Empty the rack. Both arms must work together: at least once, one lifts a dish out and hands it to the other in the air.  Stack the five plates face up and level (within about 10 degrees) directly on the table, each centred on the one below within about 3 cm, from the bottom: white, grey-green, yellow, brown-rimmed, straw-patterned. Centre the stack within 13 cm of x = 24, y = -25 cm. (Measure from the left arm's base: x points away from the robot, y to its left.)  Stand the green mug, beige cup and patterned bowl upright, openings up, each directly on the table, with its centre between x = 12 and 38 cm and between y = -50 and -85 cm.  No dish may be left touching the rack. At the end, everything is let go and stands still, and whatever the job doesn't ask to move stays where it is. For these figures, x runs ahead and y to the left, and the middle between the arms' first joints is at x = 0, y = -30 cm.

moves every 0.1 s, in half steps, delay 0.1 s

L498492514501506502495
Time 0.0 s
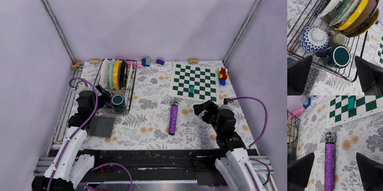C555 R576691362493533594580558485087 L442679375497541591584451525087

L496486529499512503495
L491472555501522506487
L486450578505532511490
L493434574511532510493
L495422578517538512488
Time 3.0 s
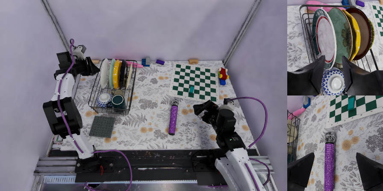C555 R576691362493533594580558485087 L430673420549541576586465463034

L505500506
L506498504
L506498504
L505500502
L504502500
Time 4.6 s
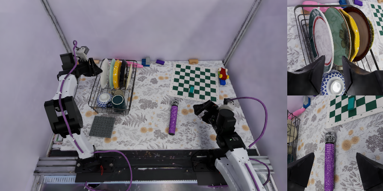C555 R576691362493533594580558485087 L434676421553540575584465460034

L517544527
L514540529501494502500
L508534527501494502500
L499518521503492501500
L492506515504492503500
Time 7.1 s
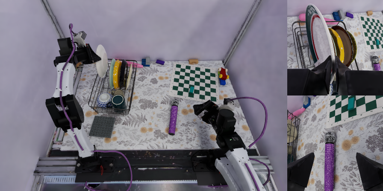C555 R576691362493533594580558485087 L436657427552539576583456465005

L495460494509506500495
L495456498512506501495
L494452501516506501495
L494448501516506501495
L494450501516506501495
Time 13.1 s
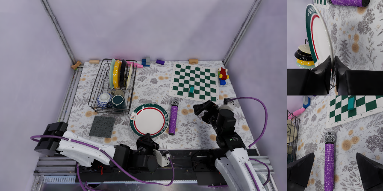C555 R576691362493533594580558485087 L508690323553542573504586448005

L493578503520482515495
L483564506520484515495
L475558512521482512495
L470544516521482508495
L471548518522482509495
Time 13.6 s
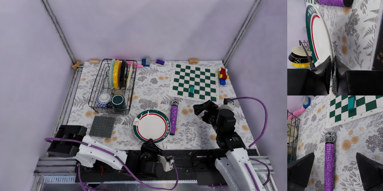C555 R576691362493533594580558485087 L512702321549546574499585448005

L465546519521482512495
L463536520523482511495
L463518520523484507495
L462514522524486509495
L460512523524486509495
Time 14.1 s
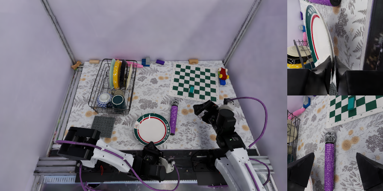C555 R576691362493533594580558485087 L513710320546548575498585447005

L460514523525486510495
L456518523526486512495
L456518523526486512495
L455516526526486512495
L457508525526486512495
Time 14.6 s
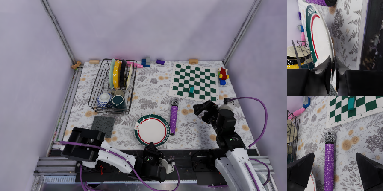C555 R576691362493533594580558485087 L513714320546548575497585447005

L457502525525488510495
L456496523527488510495
L456496523527488510495
L456496523525488510495
L455494526525486510495
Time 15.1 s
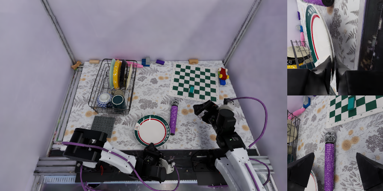C555 R576691362493533594580558485087 L513715320545548575497585447005

L458492524525488510495
L466486523523488507495
L475482518521490503495
L483480515518492500495
L490482511513494500495
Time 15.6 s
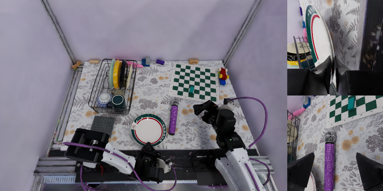C555 R576691362493533594580558485087 L508716322541545579494588453005

L493486508511494499495
L496490506506496499495
L499494503
hold
L504500498
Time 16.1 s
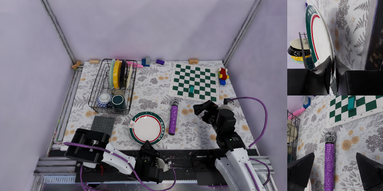C555 R576691362493533594580558485087 L507714323539541583496590457005

L504500498
L504500498
L504500498
L504500498
L504500498
L504500498
L504500498
L504500498
L504512498497502499495
L504524498495504498495
L504534498493506499495
L501542497491506500495
L498542496492506502495
L500540496492506502495
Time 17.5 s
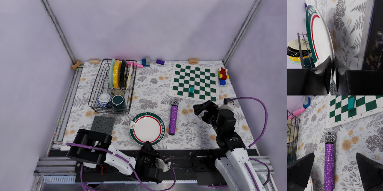C555 R576691362493533594580558485087 L507718323540541582496590456005

L501528497494506501514
L502518499494506501510
L502510495495506503516
L500506491495504503506
L503500474495504503505
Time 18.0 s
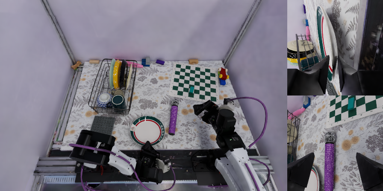C555 R576691362493533594580558485087 L508719323541541582496590456021

L505494460495504503500
L513484434493502499500
L517478419495500498500
L506488442
L489482459491492500500
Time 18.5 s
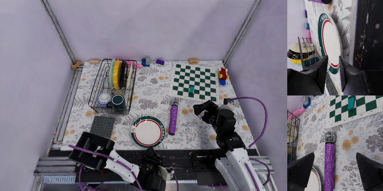C555 R576691362493533594580558485087 L513714310545541579497590456022

L476472474487488495500
L469450508478482486500
L465434539469478472500
L456436567466478470500
L449454579465478472500
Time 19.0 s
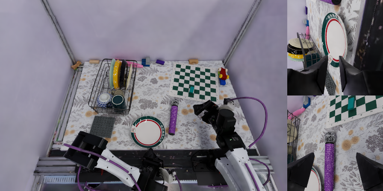C555 R576691362493533594580558485087 L510702313543541581515585449022

L449486575468486484500
L456504565468492489500
L465504561467496487500
L469498561467498482500
L485504538473504484500
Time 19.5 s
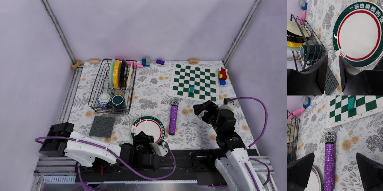C555 R576691362493533594580558485087 L498694331536545582535575444022

L487506537474506483500
L488510539474506483500
L480506551472504478500
L489504538475506481500
L495502536476510478500
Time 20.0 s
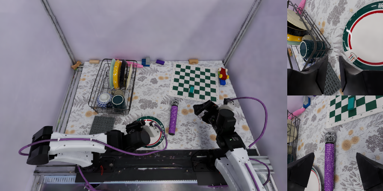C555 R576691362493533594580558485087 L490689344533548582550564442022

L497504537476512478500
L488498550476508472500
L497498537479510474500
L505492535482514471500
L509488538481516469500
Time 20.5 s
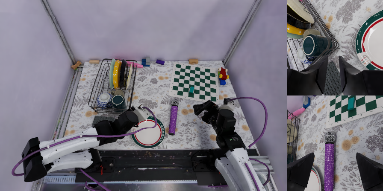C555 R576691362493533594580558485087 L482688354531552580560554441022

L501478553482512462500
L509470542487514464500
L518456542490518460500
L520450548494518459500
L509446560492514455500
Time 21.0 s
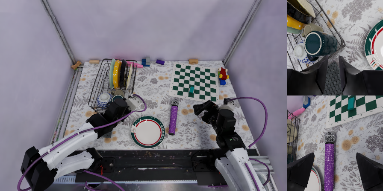C555 R576691362493533594580558485087 L473687364532556577571539442022

L512456549495514462500
L516458548495518462500
L515454550496518460500
L504446565497516455500
L508450554499514461500
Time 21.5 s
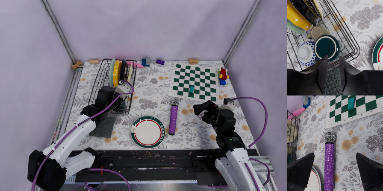C555 R576691362493533594580558485087 L464683376533556576581524447022

L513450551501518460500
L511448552500518458500
L499442564500514453500
L501448553501512460500
L505448548503514459500
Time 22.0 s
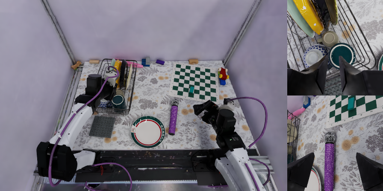C555 R576691362493533594580558485087 L455679388536555575587509452022

L504446551502516457500
L491442564500514453500
L493448552504512461500
L497452546503514459500
L499452545502516457500
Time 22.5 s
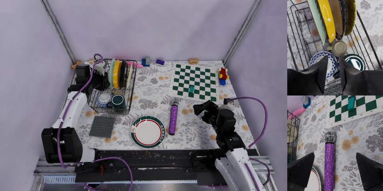C555 R576691362493533594580558485087 L448676398540551576590493457022

L484442560502514453500
L489452547504514461500
L493456541501514460500
L497456541501516455500
L488450550502514453500
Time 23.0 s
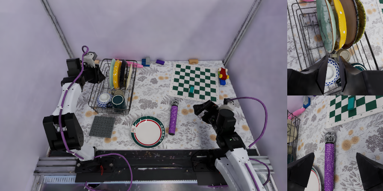C555 R576691362493533594580558485087 L440672409546546576589476461022

L492460535502514462500
L515478526503516465500
L535482523505518469500
L538484529508518470500
L535484528510518473500
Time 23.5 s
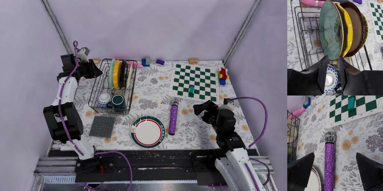C555 R576691362493533594580558485087 L435674416549543576586460467022

L537480522512518479500
L540472514515520484500
L543472511516520486500
L542478509515520489500
L539486508513520490500
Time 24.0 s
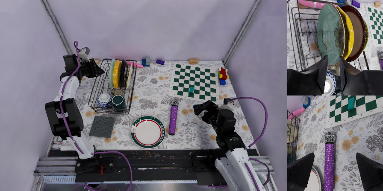C555 R576691362493533594580558485087 L437675419550541576584457468022

L538492506510520489500
L535492503510518489500
L531490501508518489500
L528488498509518491500
L526490494509516491500
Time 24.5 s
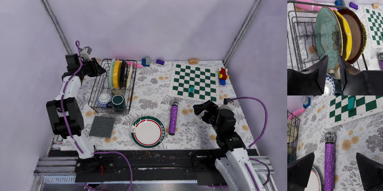C555 R576691362493533594580558485087 L439675421551539576583456466022

L526490494508516489500
L526490494508516489500
L525494493505518491500
L524498491503516492500
L520500491501514493500
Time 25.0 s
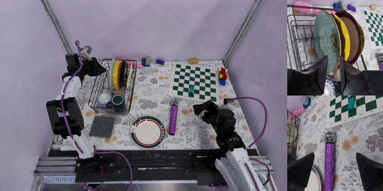C555 R576691362493533594580558485087 L440674421554536576582456463022

L515500490500510496500
L510500493500506496500
L505502496
hold
hold
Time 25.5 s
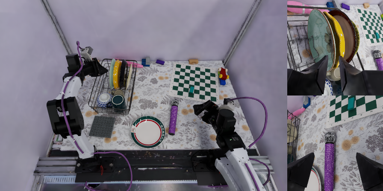C555 R576691362493533594580558485087 L443674420559534574578454458022

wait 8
L502508504
L505516506
L510522511500500500500
L511526515
L518536520
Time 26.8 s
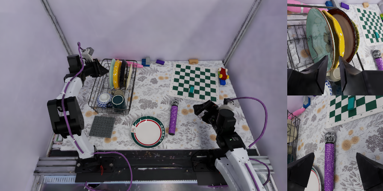C555 R576691362493533594580558485087 L444676421560533573578454458022

L525546524
L526542523
L522536523
L509518518
L500506513
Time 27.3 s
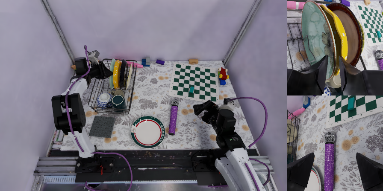C555 R576691362493533594580558485087 L449684423560534572577453458022

L496500511502498499478
L497500508502498499478
L496502506500498500487
L496504506500498500494
L498504505500498500494
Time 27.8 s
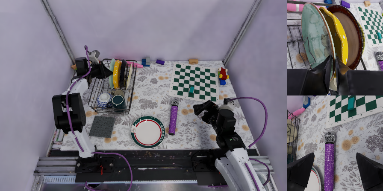C555 R576691362493533594580558485087 L449683424560533573578453458007

L498504505500498500494
L491498504497498495494
L485490505498498490494
L479474503497498484494
L479458503497502479494
L485432501499502483494
L493408499500504487494
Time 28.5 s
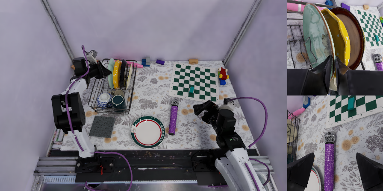C555 R576691362493533594580558485087 L446683425559531574576447462006

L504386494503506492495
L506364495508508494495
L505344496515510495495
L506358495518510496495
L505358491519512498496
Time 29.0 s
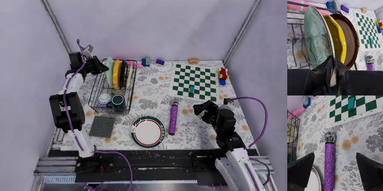C555 R576691362493533594580558485087 L444670428559531574575445464000

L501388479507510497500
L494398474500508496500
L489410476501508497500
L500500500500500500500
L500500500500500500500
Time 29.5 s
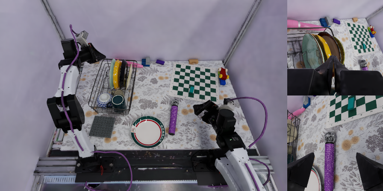C555 R576691362493533594580558485087 L443653428560526575574447459000

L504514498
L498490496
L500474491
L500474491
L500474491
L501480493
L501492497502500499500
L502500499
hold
